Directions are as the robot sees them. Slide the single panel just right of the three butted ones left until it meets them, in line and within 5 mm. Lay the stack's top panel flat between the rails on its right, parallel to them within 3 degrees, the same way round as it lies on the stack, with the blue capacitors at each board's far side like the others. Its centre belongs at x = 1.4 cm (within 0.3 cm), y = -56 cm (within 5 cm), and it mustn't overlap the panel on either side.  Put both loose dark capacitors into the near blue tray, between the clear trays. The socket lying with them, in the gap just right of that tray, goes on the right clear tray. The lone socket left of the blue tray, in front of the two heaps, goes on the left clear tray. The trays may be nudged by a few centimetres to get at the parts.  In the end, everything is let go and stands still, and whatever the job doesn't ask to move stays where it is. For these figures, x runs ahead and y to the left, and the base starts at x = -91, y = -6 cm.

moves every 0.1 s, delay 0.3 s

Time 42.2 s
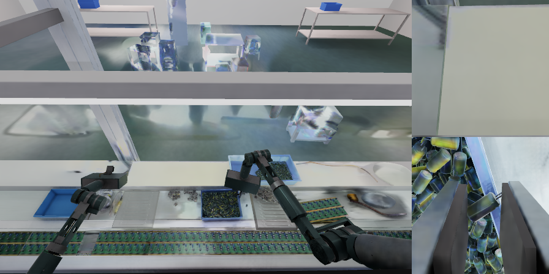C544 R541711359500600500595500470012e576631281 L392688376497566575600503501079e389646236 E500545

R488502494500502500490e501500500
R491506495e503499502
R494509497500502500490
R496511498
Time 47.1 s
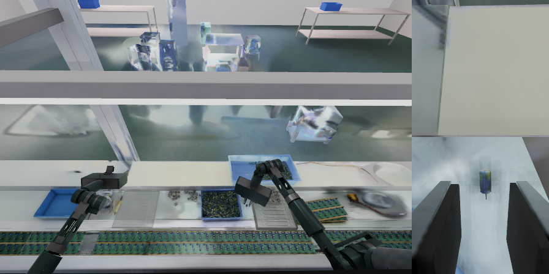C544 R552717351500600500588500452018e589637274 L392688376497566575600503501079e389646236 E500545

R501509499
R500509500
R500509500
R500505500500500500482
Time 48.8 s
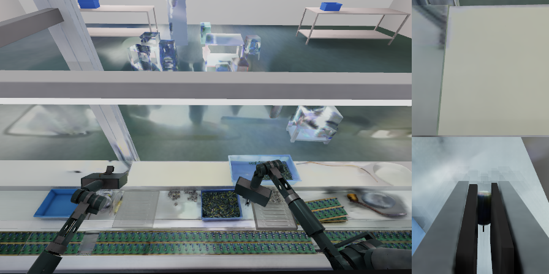C544 R553717351500600500588500452004e589637273 L392688376497566575600503501079e389646236 E500545

R500488500
R500493501
hold
hold
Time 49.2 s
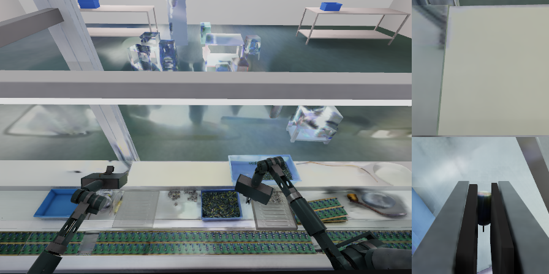C544 R552711351500600500588500452004e590637273 L392688376497566575600503501079e389646236 E500545

hold
R495500501
R490501502500499500496
R488501502500498500496
R488499504500498500496
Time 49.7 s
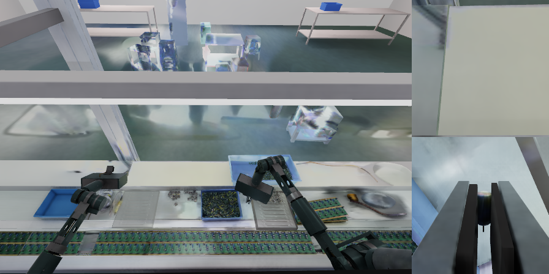C544 R552711350500600499588499452004e589637274 L392688376497566575600503501079e389646236 E500545

R488500504500498500496
R487500503500497500496
R487500503
R488500504500498501496
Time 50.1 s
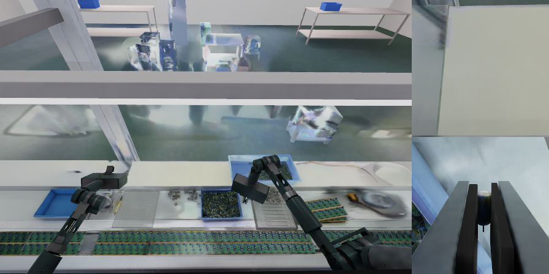C544 R547711351500600499589499454004e586636276 L392688376497566575600503501079e389646236 E500545

R488500503
R488500503500498500496
R488499503
R488499503500498500496
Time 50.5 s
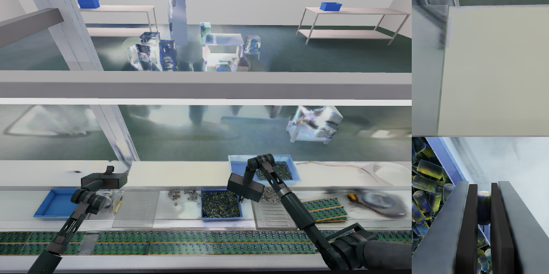C544 R543711352500600499590500457004e584635278 L392688376497566575600503501079e389646236 E500545

R488501503500497500496
R488503503
R491506503500498500496
R494509502
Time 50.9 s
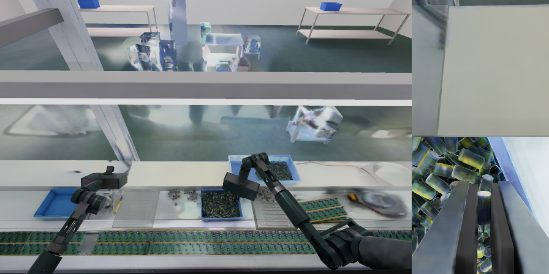C544 R538712354500600499591500459004e580633280 L392688376497566575600503501079e389646236 E500545

R496511501500498500496
R497511500e502497505
R499506500500499500514e504498504
R500501501500499500509
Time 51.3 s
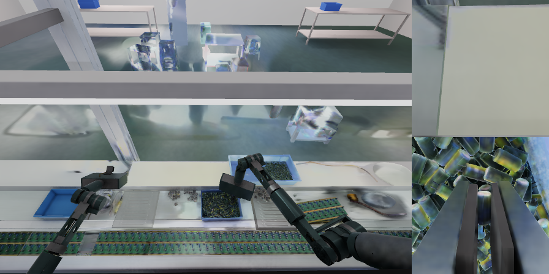C544 R534715355500600499593500462004e578631282 L392688376497566575600503501079e389646236 E500545

hold
hold
hold
hold
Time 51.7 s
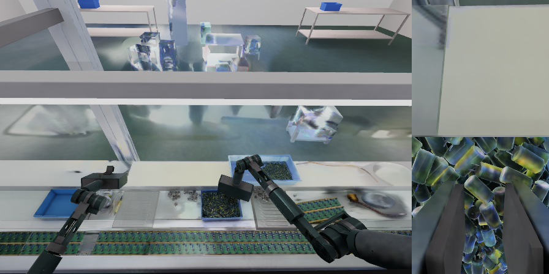C544 R533717355500600499593500464014e578630283 L392688376497566575600503501079e389646236 E500545

hold
R500495500
R501490500500499500500
R503490502500498500500
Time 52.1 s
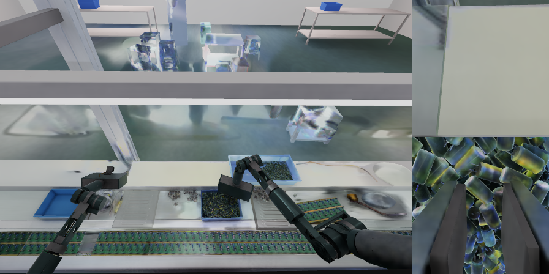C544 R533717355500600499593500464013e578630283 L392688376497566575600503501079e389646236 E500545

R504491503
R507494504500499500500
R509498506500498500500
R511500506500498500515
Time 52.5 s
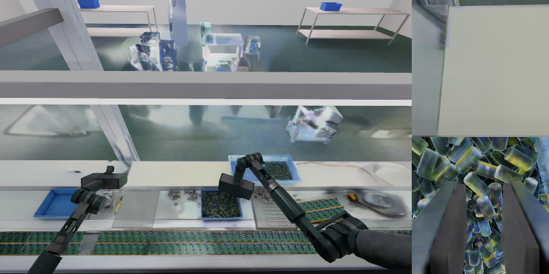C544 R534713355500600499594500465013e579630283 L392688376497566575600503501079e389646236 E500545

R510500506501499500515
R511500506500499500500
R510500506e509497506
R510500507500499500500
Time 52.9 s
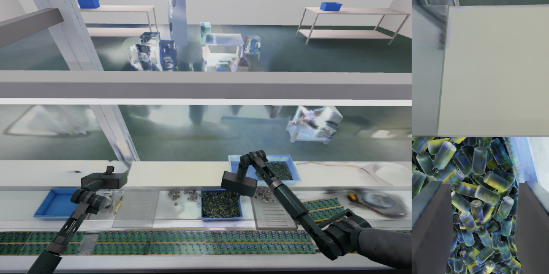C544 R538712357500600499595500468028e582630285 L392688376497566575600503501079e389646236 E500545

R511500506501498499500
R506500503
R505500503
R507500504500499500500
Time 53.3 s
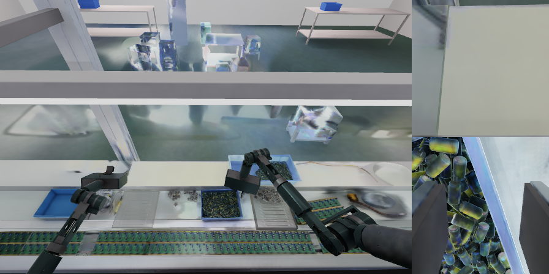C544 R542712360500600499595500470028e584629286 L392688376497566575600503501079e389646236 E500545

R507500504
R506500504
R506500504500499500500
R506500503
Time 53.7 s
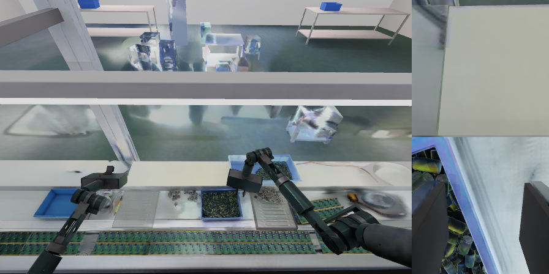C544 R544712361500600500596500471028e586629287 L392688376497566575600503501079e389646236 E500545

R504500503
R506497504500498500500
R508494505500497500500
R509493506500498500500
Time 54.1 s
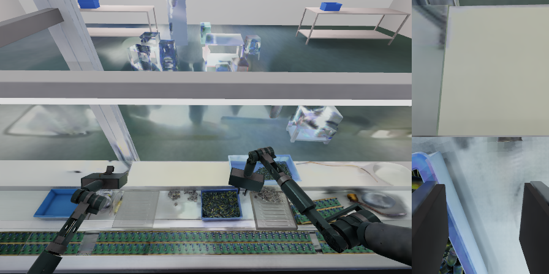C544 R547712363500600500596500472028e587629288 L392688376497566575600503501079e389646236 E500545

R509493505500498500500
R506496503
R502499501
hold
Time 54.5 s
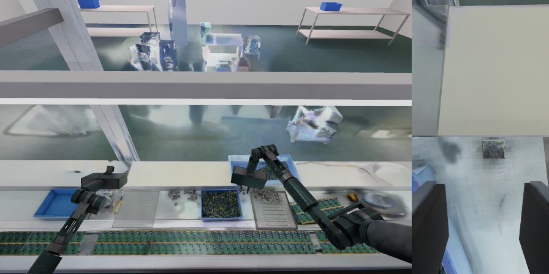C544 R550710365500600500597500476028e588628289 L392688376497566575600503501079e389646236 E500545

hold
R500505502
R501509504
R500510503
R500511502
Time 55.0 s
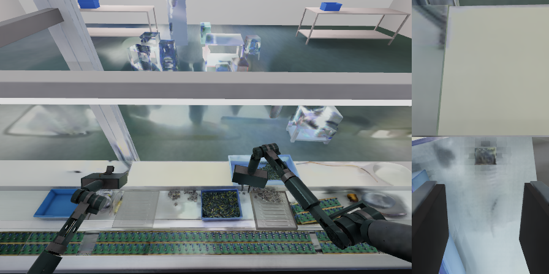C544 R551710366500600500597500476028e589628289 L392688376497566575600503501079e389646236 E500545

R500511500
R500511499499499500500
R500511500
R500510501
